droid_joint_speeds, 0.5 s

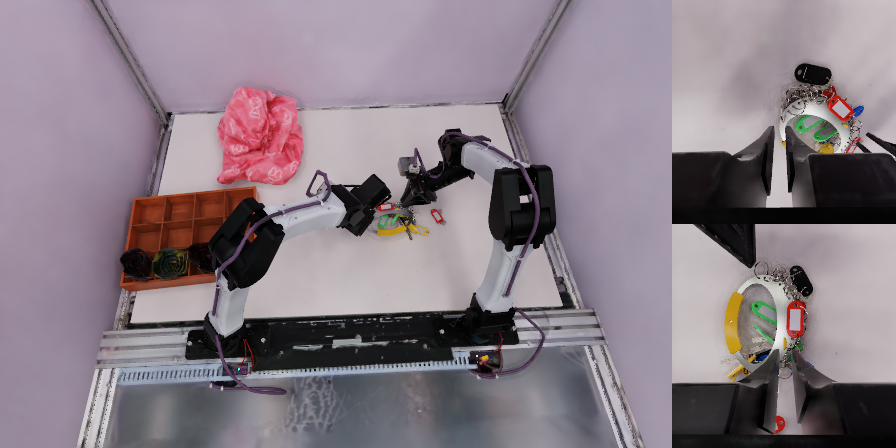R joints 4 114 79 -57 -53 -91, 349 -163 66, -7 80 -59, 100 8 -1, 15. L joints -52 114 81 -37 -19 -99, 295 -44 45, 45 -6 -89, 67 -63 39, 12. Camera -177 47 947, 47 -2 -89, -5 -100 0

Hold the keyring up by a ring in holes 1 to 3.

[0.00, 0.00, 0.00, 0.00, 0.00, 0.00, 0.83, 0.02, 0.04, 0.02, 0.03, 0.01, 0.02, 0.88]
